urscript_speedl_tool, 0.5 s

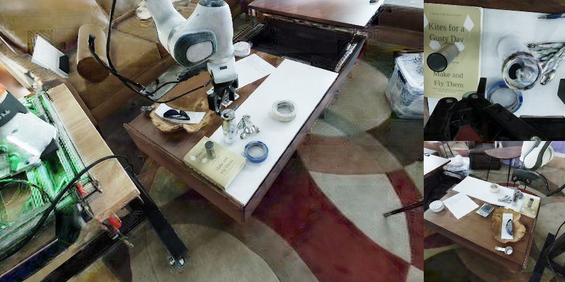R -16 550 577, 2 100 -1, 58 0 81, 82. Camera 746, -9 79 61, 99 12 0

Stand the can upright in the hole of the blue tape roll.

speedl(in_tool([0.000, 0.001, -0.001, 0.00, 0.00, 0.00]), a=5)
rq_move(17)
